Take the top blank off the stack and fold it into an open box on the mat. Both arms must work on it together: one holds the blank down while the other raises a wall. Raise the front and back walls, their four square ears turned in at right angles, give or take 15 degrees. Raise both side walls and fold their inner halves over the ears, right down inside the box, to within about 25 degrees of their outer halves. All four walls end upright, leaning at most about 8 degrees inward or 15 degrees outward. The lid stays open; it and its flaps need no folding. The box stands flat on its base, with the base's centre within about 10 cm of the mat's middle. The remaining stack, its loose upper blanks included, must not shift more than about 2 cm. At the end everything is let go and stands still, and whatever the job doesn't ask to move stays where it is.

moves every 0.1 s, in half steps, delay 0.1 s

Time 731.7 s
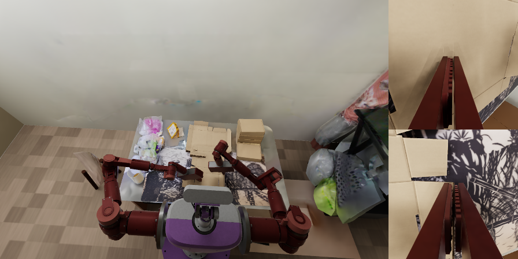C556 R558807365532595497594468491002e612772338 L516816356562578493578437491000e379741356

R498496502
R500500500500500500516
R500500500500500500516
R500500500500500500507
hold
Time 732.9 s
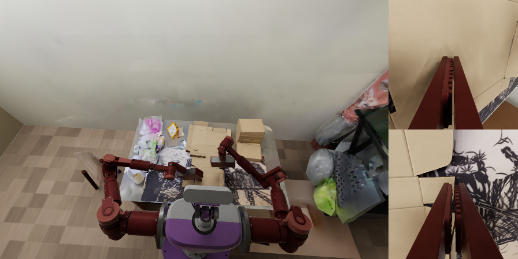C556 R559809373514599500599487490001e619770338 L516816356562578493578437491000e379741356

R516512493500504508500e514524469
hold
hold
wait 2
R500512502
R500526502
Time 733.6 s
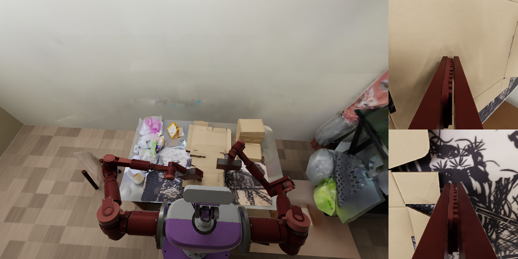C556 R563813371503600500599497489000e629777328 L516816356562578493578437491000e379741356

R500524502
R498518500
R498512500
R498508500
R492504500e484510495
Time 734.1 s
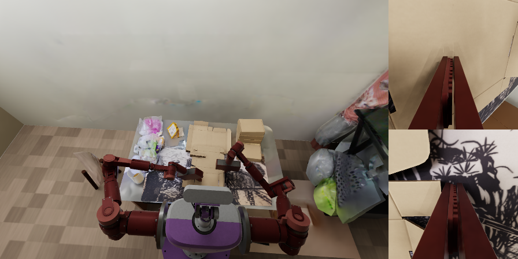C556 R562817372503600500599497489000e629778327 L516816356562578493578437491000e379741356

R488502501e478510495
R490496499
R494490498
R494484498
R494482498
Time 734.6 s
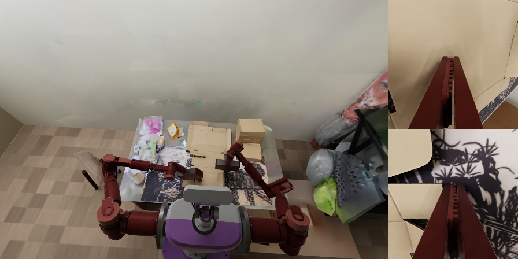C556 R562817372505600500599495489000e626779326 L516816356562578493578437491000e379741356

R490480499
R486478499
R484480499
R482480501
R480486501
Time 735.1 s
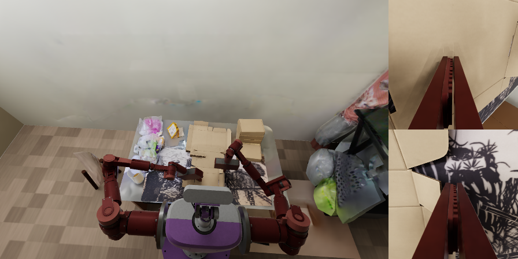C556 R559811372504600500599496489000e624778329 L516816356562578493578437491000e379741356

R482490501
R484494501
R484494503e478502501
R486496503e480504501
R488498501
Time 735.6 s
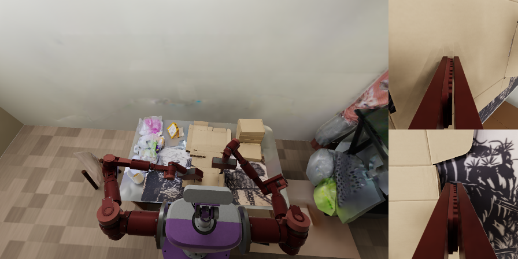C556 R554809372503600500599497489000e619777331 L516816356562578493578437491000e379741356

R494500500
hold
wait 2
R510504528500498504500
R519506557500498508500
R513504549
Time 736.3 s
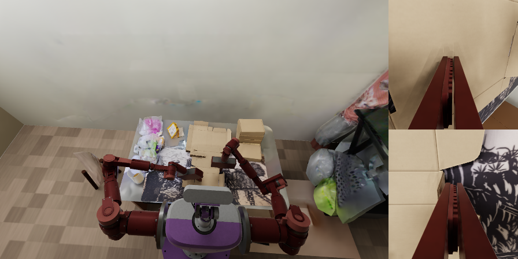C556 R554810375501600500600499490000e618777331 L516816356562578493578437491000e379741356

R498500528
R485498511
R476498501e468508498
R482500493e471514492
R489502487
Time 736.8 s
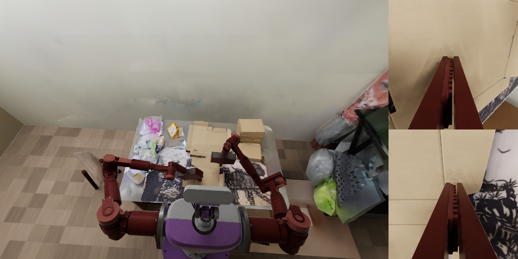C556 R552809381500600501599500490000e617776333 L516816356562578493578437491000e379741356

R495492478
R496480472
R496480466
R496484460
R496490462
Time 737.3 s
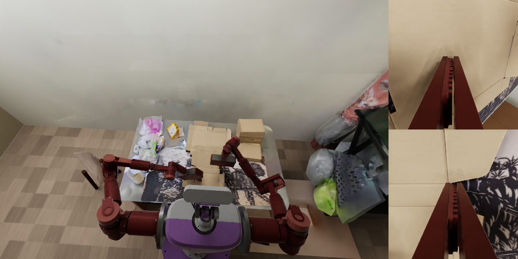C556 R551806375500600501599500490000e615778331 L516816356562578493578437491000e379741356

R496496464
R496504464
R496510462
R497510474
R499508486
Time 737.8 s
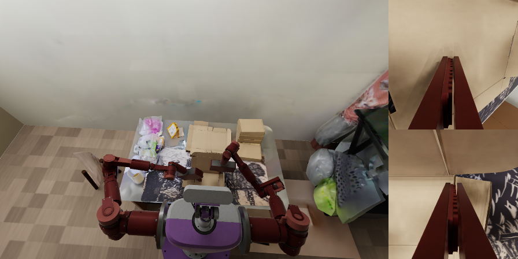C556 R549806365500600501600500490000e614781327 L516816356562578493577437491000e379741356

R499490482
R497476474
R492478456e502496504
R489484439e504502498
R490490420
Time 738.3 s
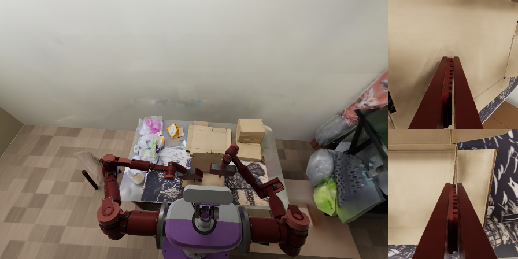C556 R548803357500600501599500490000e614782326 L516816356562578493577437491000e379741356

R489492410
R494500400
R502506396500500498500e520504491
R528524426e554496495
R550538461500498494500
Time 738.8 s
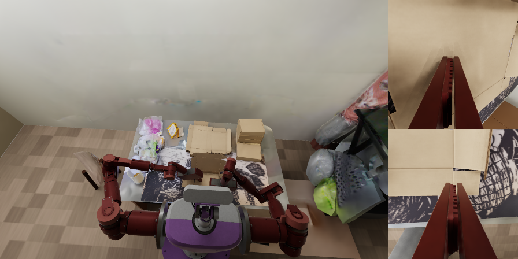C556 R548803332500600500599500489000e616786321 L516816356562578493577437491000e379741356

R555550489
R550556501e587490479
R532534504e558486495
R512510503
hold
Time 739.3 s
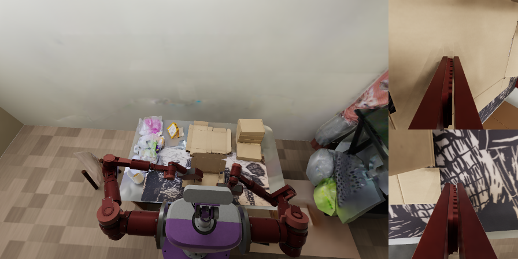C556 R558814330503600500599497489000e632785316 L516816356562578493577437491000e379741356

hold
hold
R502510500
R504520500
R502520500
R500516500e513490509
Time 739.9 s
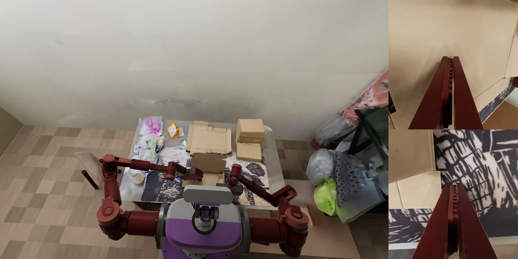C556 R558816330503600500599498490000e634784316 L516816356562578493577437491000e379741356

R498510500e511486515
R498508500
R492504500
R488502503
R490496503
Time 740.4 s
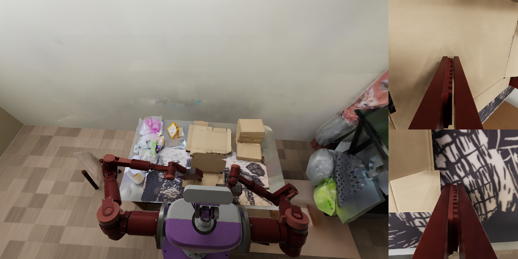C556 R558817330503600500599497490000e635783317 L516816356562578493578437491000e379741356

R494490502
R494486502
R492482500e491490521
R490480501e489486525
R488478503
